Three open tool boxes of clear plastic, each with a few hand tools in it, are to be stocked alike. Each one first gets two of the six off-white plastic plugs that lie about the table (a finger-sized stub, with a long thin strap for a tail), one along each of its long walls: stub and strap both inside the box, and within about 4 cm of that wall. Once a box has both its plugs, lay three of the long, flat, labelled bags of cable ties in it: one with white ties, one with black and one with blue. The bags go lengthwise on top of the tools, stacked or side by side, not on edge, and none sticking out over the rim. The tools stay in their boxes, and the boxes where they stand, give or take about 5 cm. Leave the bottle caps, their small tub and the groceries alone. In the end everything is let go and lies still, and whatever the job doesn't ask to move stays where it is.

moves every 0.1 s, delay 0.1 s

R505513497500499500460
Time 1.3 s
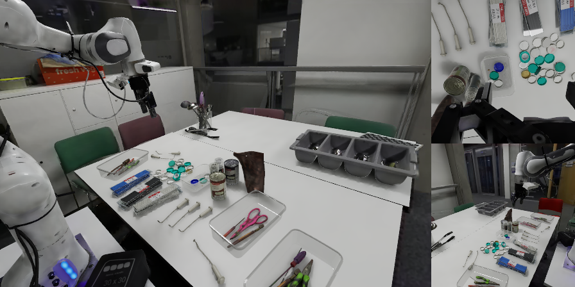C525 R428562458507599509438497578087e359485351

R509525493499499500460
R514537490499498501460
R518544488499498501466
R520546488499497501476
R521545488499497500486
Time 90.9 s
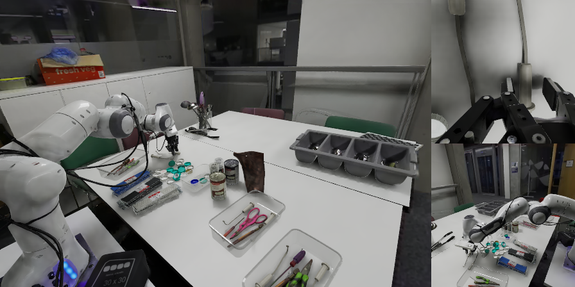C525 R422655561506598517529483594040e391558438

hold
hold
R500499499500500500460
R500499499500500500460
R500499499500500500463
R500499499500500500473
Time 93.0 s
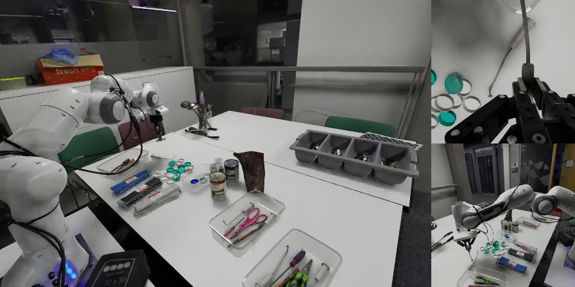C525 R402627553500600498473502596014e385542436

R461495479492470496490
R461497478492470496490
R461498477492470495490
R460500477493471495490
R460501476493471494490
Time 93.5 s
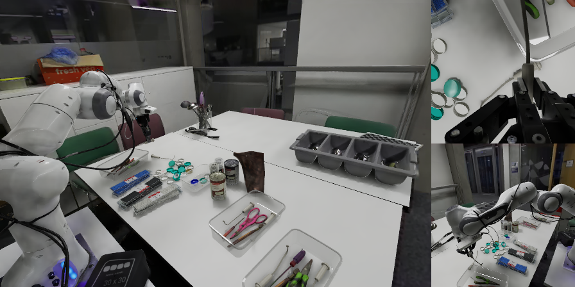C525 R385626547507599490442512581014e378537435

R463503477494473494490
R468503479495477495490
R475503482496480496490
R486501489498486498490
R492504492499488498490
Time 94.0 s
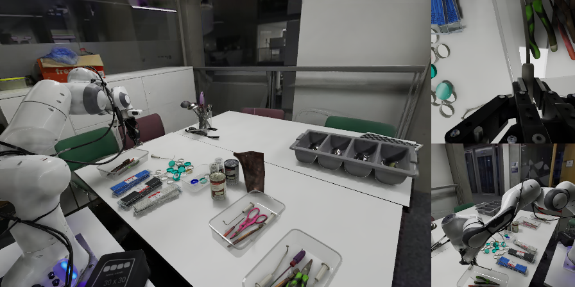C525 R371629540517597485424522561014e371532434

R494506495500489498490
R494508496501490499490
R492507497501490499490
R492506498501491499490
R494504499501492499490
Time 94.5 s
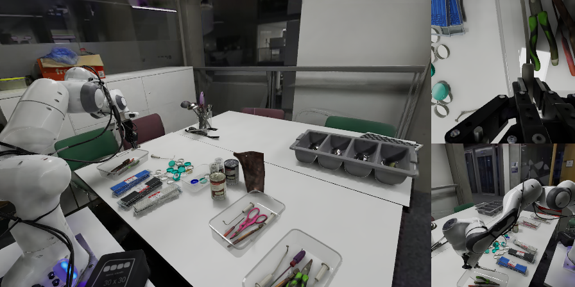C525 R368632537520597485420525554014e370531433

R496504500501492499490
R498505501501492500490
R499505502501493500490
R499503502502494500490
R499502503502495500490
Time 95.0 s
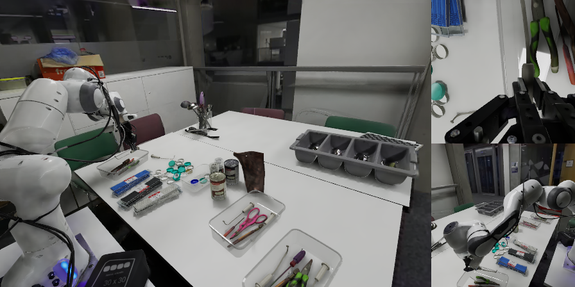C525 R367634535522596485417527550014e369531433

R499500504502495500490
R499499504502495500490
R499498504502496500490
R499498504502496501490
R499498502501497501490
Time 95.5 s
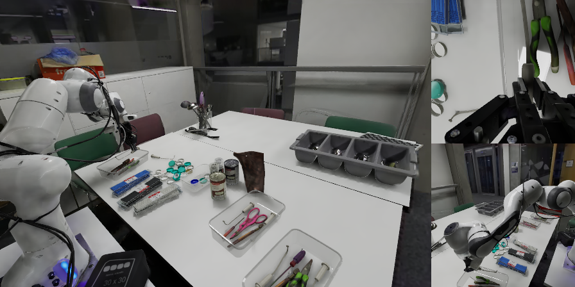C525 R367634536523596486417527548014e369530433

hold
hold
hold
hold
hold
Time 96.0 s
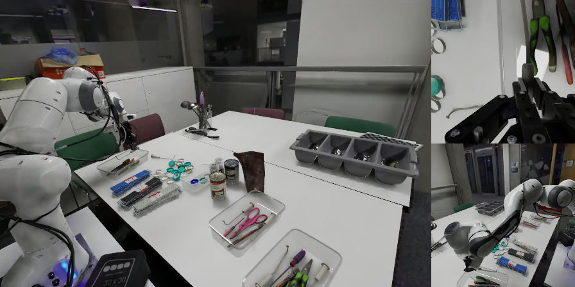C525 R367634536523597487415526546014e369530432

hold
R501513501
R501523501
R501526502
R503529502
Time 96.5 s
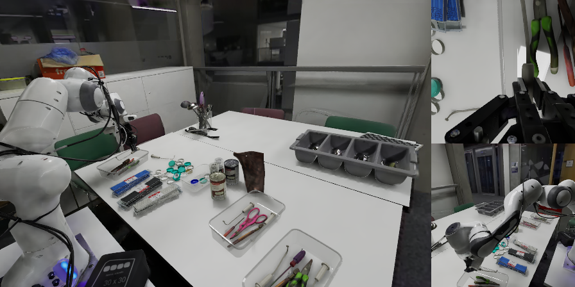C525 R367636536522597487415526546014e370530433

R504527503
R504525503
R504521503
R504518503
R503516503
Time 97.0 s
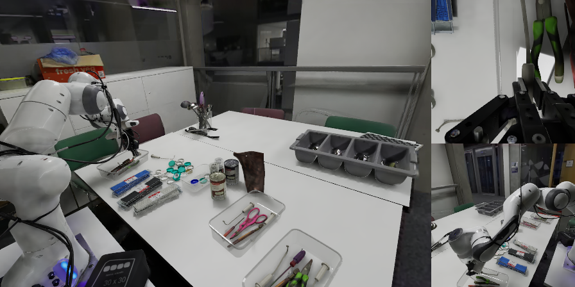C525 R368644535522597487415525545014e370533434

R503513504
R503513504
R503512504
R504513504
R504513503
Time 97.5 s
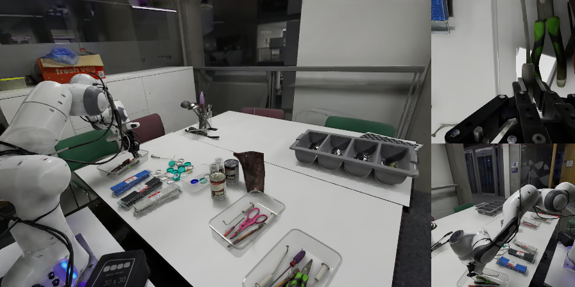C525 R368647535521597487414525545014e371534434

R504511503
R503509504
R503507504
R502506504
R502506504
R502506504
R502505504
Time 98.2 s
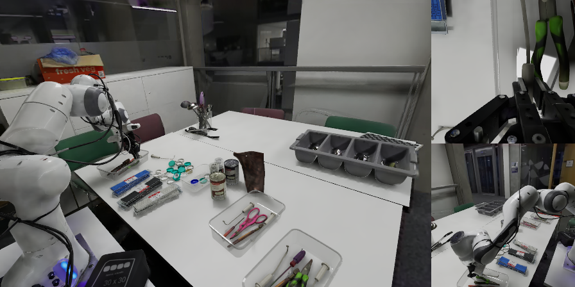C525 R369648534521597487414525545014e371535435

R501504504
R500502505
R499500504
R498499503
R499499501
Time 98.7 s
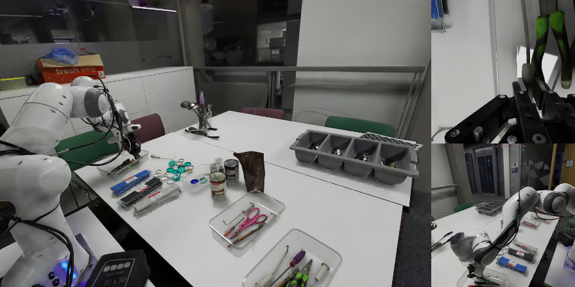C525 R369650535522597487415525547014e370536435

hold
hold
R501499498
R501499498
R501499498
R501499498
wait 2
R500499499500499500514
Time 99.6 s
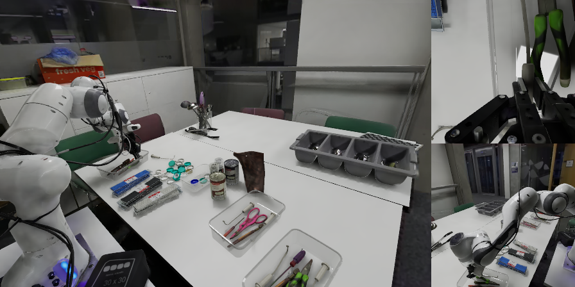C525 R369650536523597487415526547014e370537435

R500499500500499500509
R500499500500499500509
hold
R496484501
R493468503500500500500
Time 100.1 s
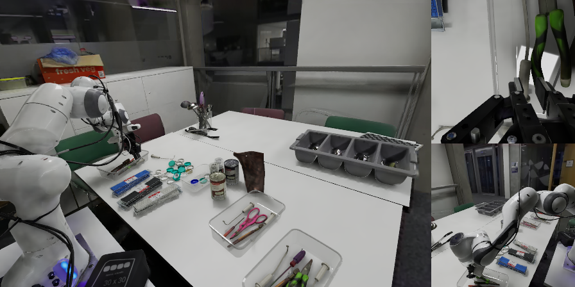C525 R369649536523597487415526547023e370536435

R493456504501508501500
R492449504501516503500
R497452504502524505500
R501458505503527506500
R509469507503529507500
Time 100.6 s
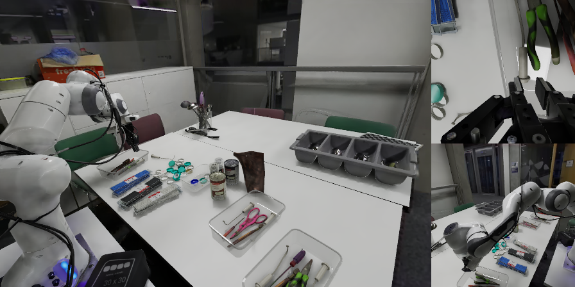C525 R369635539521597487423525559023e370533434

R516477509503529507500
R521485510504530506500
R523491512504530506500
R522497512504530506500
R522502513504530506500
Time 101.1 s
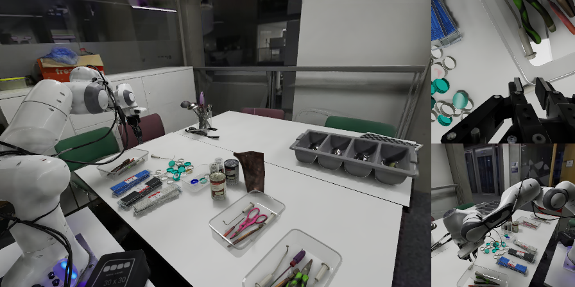C525 R378625542512598486448518583023e374533434

R522506514505530505500
R522509514505530505500
R521513515506529505500
R520516517507529504500
R518522517507530504500
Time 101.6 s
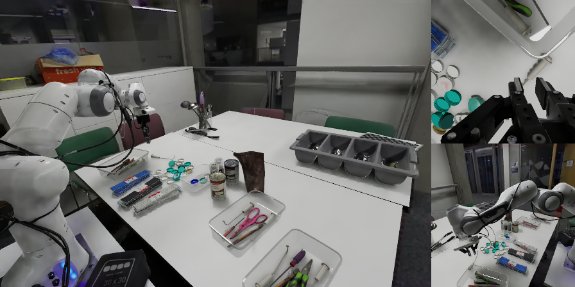C525 R389627545505599488480513597023e379536435

R516527517508530503500
R512531515508529503500
R508532513507526503500
R504528510506522503500
R501524507505518502500
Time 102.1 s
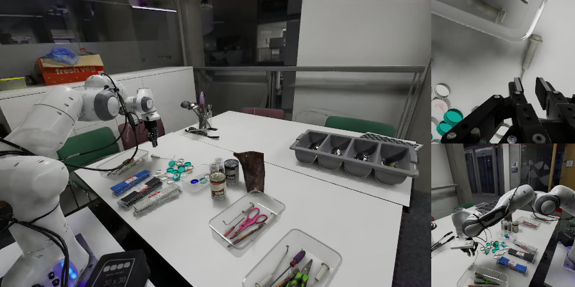C525 R396636548502600494513506599023e381541436

R499520505505516502500
R498517504504513502500
R498514503504511502500
R498513503503510502500
R497512502503509502500
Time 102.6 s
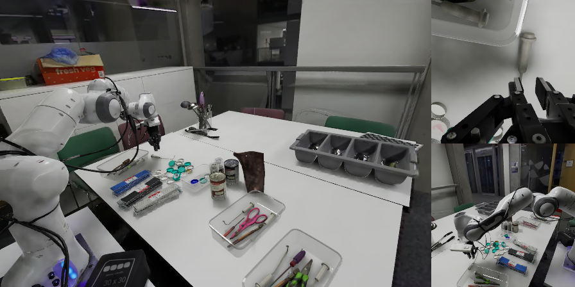C525 R397642550502600496528503596023e382543437

R497512502503509502500
R497513502504509502500
R497510502503507502500
R497507502503505502500
R497504502502504502500
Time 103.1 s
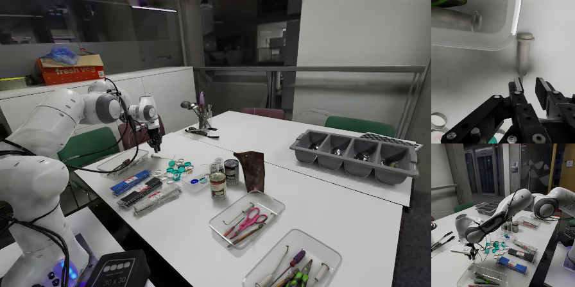C525 R397645550502600498534502594023e382544437

R496503502502503502500
R496503502502503502500
R496503502502503502500
R497503501502502502500
R499502500
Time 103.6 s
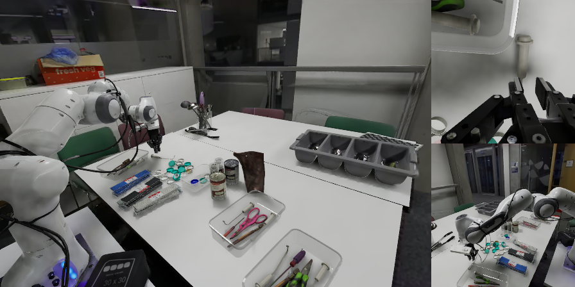C525 R396646550501600499536501593023e381544437

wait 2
R500498499
R499497499
R499497499
R499497499
R499498499
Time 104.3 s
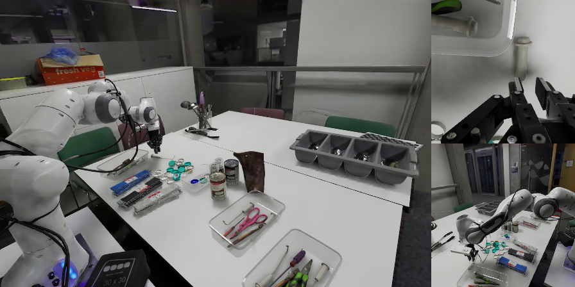C525 R396647550500600500537500593023e381544437

R499499498
hold
hold
hold
hold
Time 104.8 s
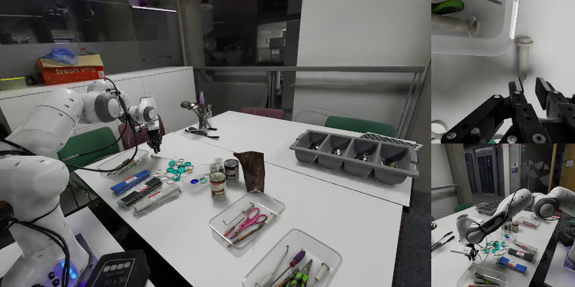C525 R396646550500600500537500593023e381543437

hold
R498502502500500500517
R496504502500500500517
R494506503500500500514
R493507504
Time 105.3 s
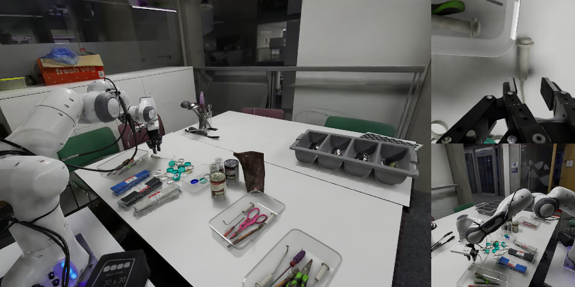C525 R396646550500600499537500593038e381543437

R493509504
R493511505
R494511505
R496513506
R497514506
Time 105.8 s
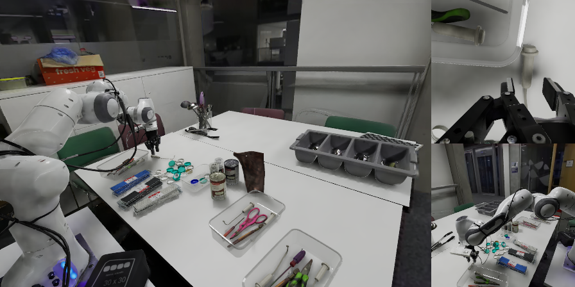C525 R393648550500600499535501594040e380543437

R498516507
R499516508
R499517508
R499516509
R499515509
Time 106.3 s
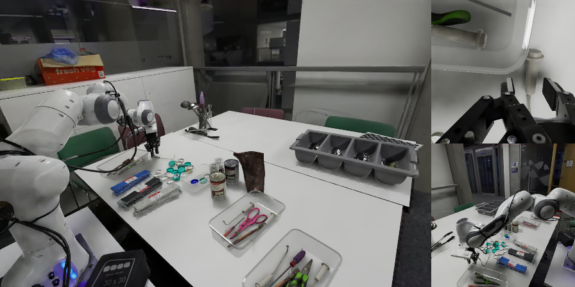C525 R392651549500600498535502594040e380545438

R499514510
R500512510
R500512510
R501510510
R501508510
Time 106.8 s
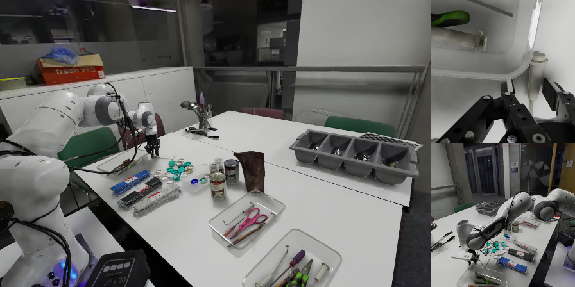C525 R391654549500600498535502594040e380547438

R501507510
R501506510
R501505510
R501501510
R500497508
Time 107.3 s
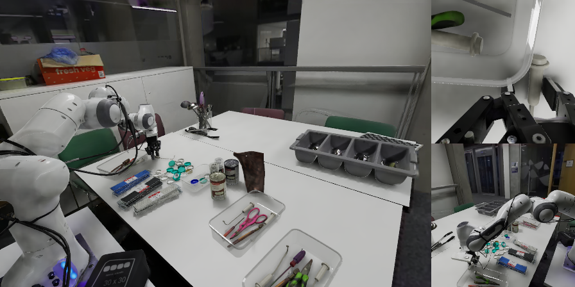C525 R392657550500600498537501593040e380549438

R500495505
R500495502
R500496499
R500498497
R500500496
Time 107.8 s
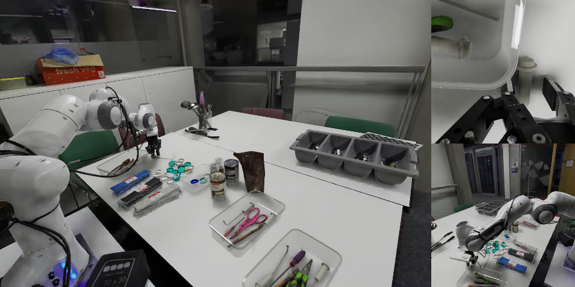C525 R392656552500600501537499593040e380551439

R500500496
R500500497
R500499498
hold
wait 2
R500499499500500500460
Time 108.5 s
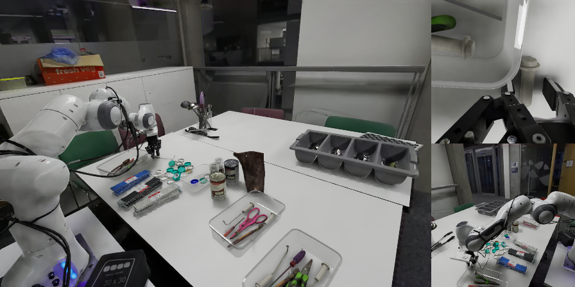C525 R392656552500600500537500593040e380551439

R500499499500500500460
R500499499500500500463
R500499499500500500473
R500499499500500500483
R500498499500500500485
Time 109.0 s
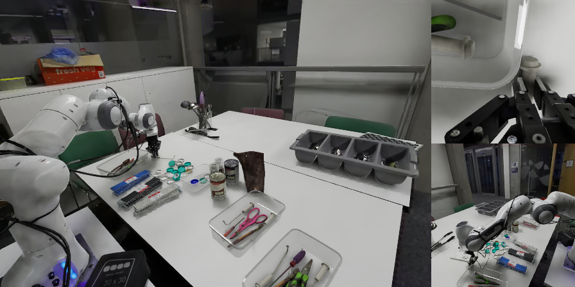C525 R392656552500600500537500593014e380551439

R500483499500500500485
R500467499500500500485
R499448497500495500490
R497436495501491499490
R491437488502484499490
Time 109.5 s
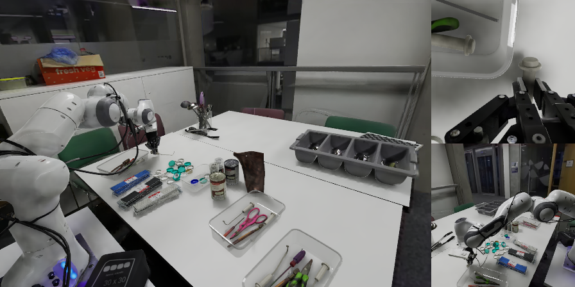C525 R392647553500600501536499593014e379546438

R486442482502478499490
R480455474502475498490
R475465470503473498490
R472475468504472498490
R469482466505471498490
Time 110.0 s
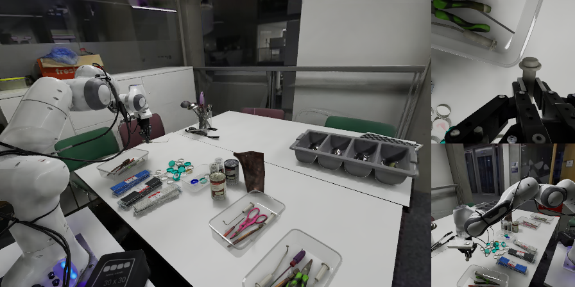C525 R384627550499600504511496599014e378528431

R468487464506471498490
R468490464506471498490
R469493463507470499490
R470495464507470500490
R471498465507470500490
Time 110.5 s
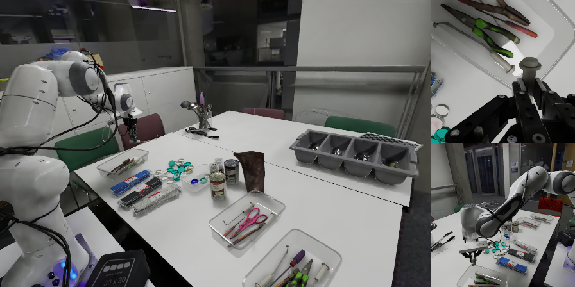C525 R368622539496599509477490597014e375514422

R471499466507471500490
R470502468507471501490
R469503469507471501490
R468507471506472502490
R468509473506472503490
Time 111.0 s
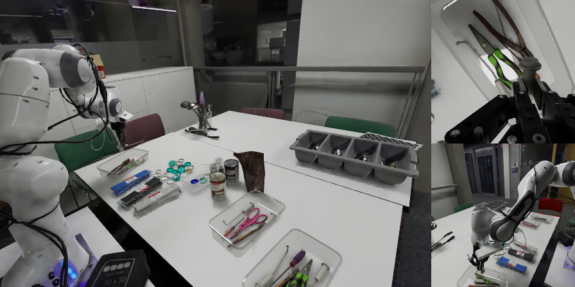C525 R354624528490599512444484581014e375506415

R469515477506474504490
R470520480506475504490
R475527486505477504490
R477534492505478505490
R483539500505483505490
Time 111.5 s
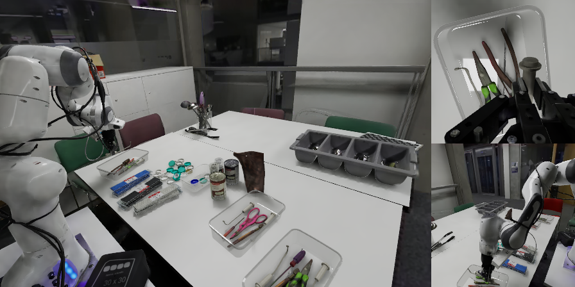C525 R341630518483598511421480558014e375505414

R489540507504489504490
R493537511503493503490
R495531513503495503490
R496524515503497502490
R497520517504498501490
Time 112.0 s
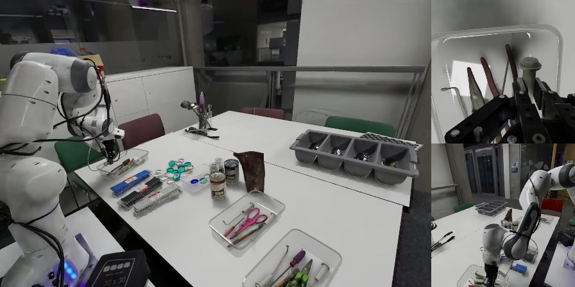C525 R336643515478597510416476549014e377510419

R498514516504498501490
R499513516504498500490
R500512515503498500490
R500511515503498499490
R501512515503499499490
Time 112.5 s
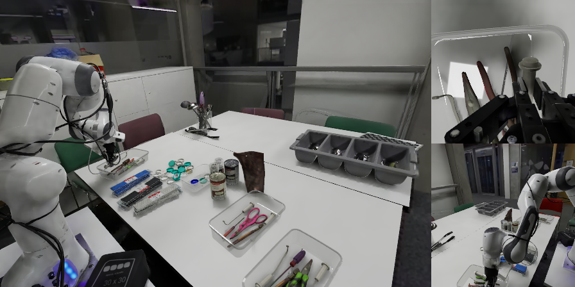C525 R335647516477597510416475548014e377513422

R501512515504499499490
R502512515504499499490
R502512515503499499490
R503510514503499499490
R503509514503499499490
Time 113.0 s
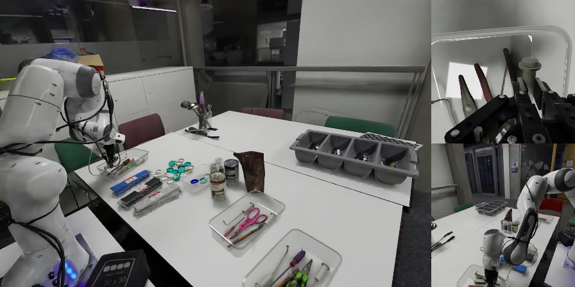C525 R334649516477597510416475548014e377515423

R503507514503499499490
R503506514504499499490
R503506514504499499490
R503506513503499499490
R503506511502499499490
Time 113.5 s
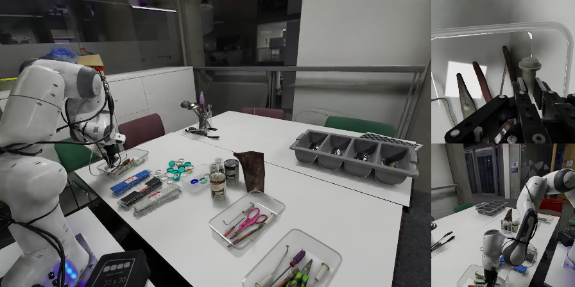C525 R334650517477597511416474548014e377515423

R502504508
R501502505
R500500502
hold
hold
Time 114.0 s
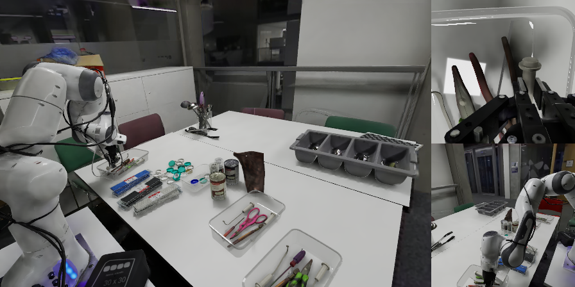C525 R335651520477597512416474547014e377517425

hold
R501499498
R501499498
R501499498
R501499498
R501499498
R501499498
R500499498
R500499498
R500499498
R500499498
R500499498
R500499498
R500499498500500500514
R500499498500500500508
R500499498500500500508
R500498499
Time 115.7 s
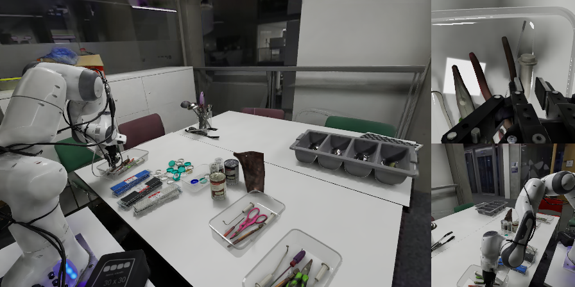C525 R335651520477597512415474547022e377517425

R503483498
R506468497
R512455492499501499500
R517447486498502498500
R523450478496504497500
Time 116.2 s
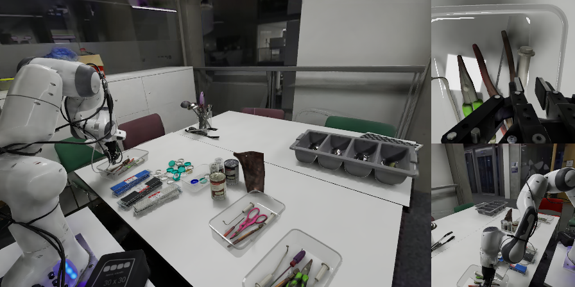C525 R337643520479597514415475546022e377513421

R525456473496505497500
R529466468495506498500
R531474466495506498500
R533482464495506498500
R534487464495506498500
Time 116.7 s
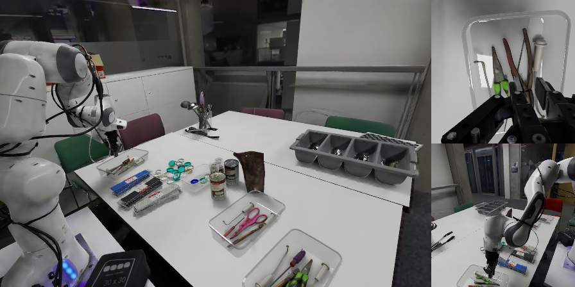C525 R348629513485598512415481550022e377501409

R534491463495506497500
R535493464495506497500
R535495464496506497500
R536497465496506497500
R536501466496506497500
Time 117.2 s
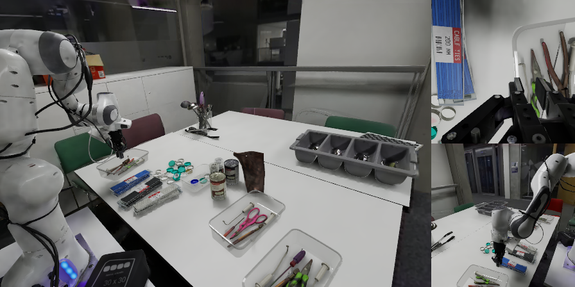C525 R362627500492599508418489556022e377495400

R535503466496505497500
R534509468496505497500
R533513471496504497500
R524510480498503498500
R519514487499502498500
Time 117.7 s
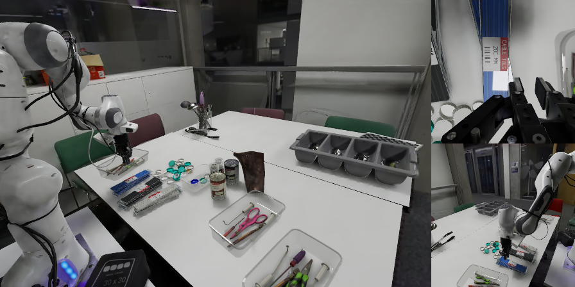C525 R375630488496600502422495562022e377492394

R515516492500501498500
R514518494500501498500
R511517497
R508518501500502499500
R505518504
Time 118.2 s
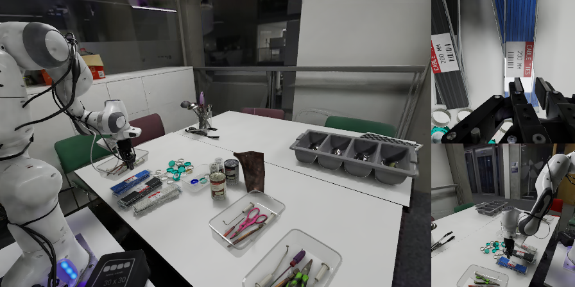C525 R381634482498600501422498563022e378492394

R503517506500502499500
R502517507
R501516508
R500516508500502499500
R500513508
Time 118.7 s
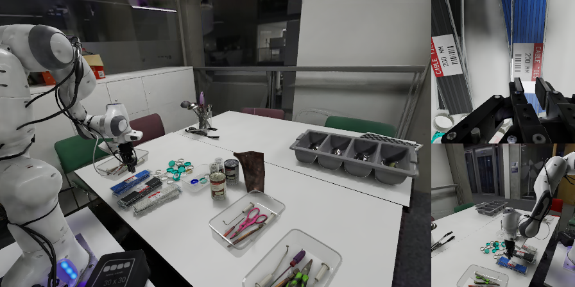C525 R382638481500600500422500563022e380493396

R499512509
R499510510
R499509510
R499508511
R499507511
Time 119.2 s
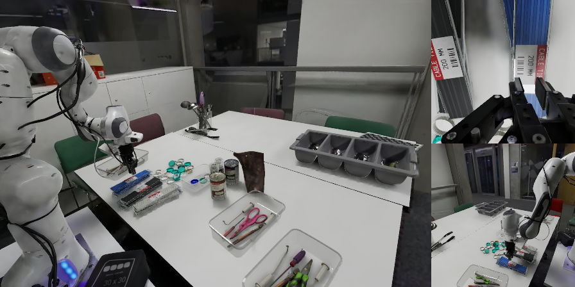C525 R383640480500600499423501563022e380494398

R499506511
R499506511
R499506510
R499504508
R499503505
